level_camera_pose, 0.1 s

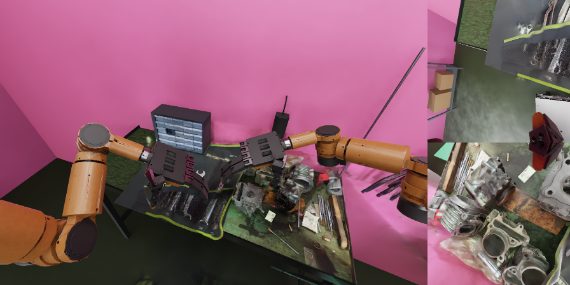R 173 597 489, 20 98 -7, 81 -20 -55, 150, tips -94 -45 167, -184 -207 115, -160 -230 112, -37 -90 43, -19 -109 36. L -167 574 391, -44 88 -16, 64 43 64, 151, tips -95 46 167, -183 207 115, -159 231 111, -36 90 43, -18 109 35. Base. Camera 756, 0 64 77, 100 1 0
R543649372520598493581480445150t500500500i500500500m500500500r500500500l500500500 L458644348456588484564543564151t500500500i500500500m500500500r500500500l500500500 B500500500

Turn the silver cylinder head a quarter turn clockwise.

R545651372520598493581480445150 Lt501500500
